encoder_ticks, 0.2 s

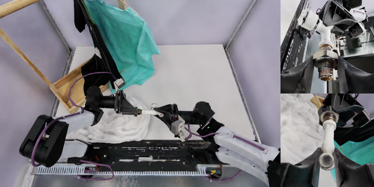R joints 39 52 14 36 -48 -55, 160 -35 199, 4 100 -3, 61 0 79, 23. L joints -20 77 21 55 72 -73, 167 59 203, -4 -100 -1, -26 0 96, 40. Camera -110 13 856, 49 3 -87, 1 -100 -3
2493,2641,2205,2453,1503,1425,23,1818,2930,2290,2677,2869,1214,40

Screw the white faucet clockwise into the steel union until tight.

2435,2691,2251,2479,1442,1870,0,1803,2840,2311,2570,2861,1659,0
